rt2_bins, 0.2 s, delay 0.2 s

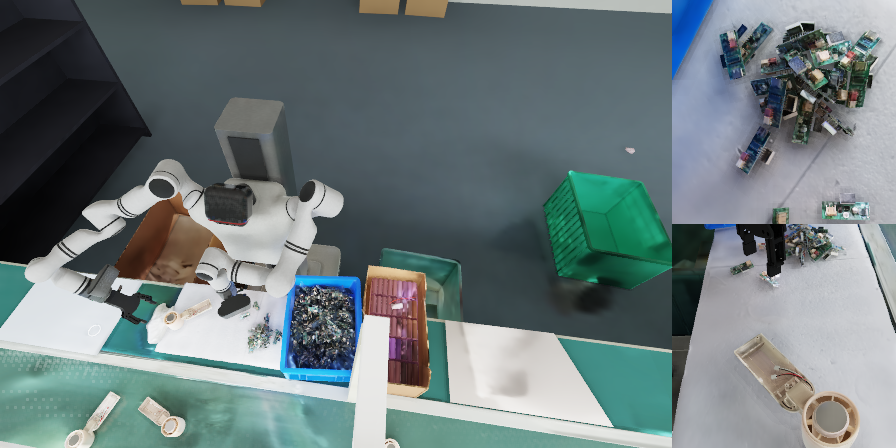R 262 -358 127, 0 59 -81, 100 0 0, 62. L 192 -57 87, 0 0 -100, 57 -82 0, 54. Camera 567 354 1197, -58 -8 -81, -14 99 0

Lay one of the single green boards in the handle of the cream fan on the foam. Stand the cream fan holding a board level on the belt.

0 128 141 120 128 127 128 0 128 128 116 128 127 128 35
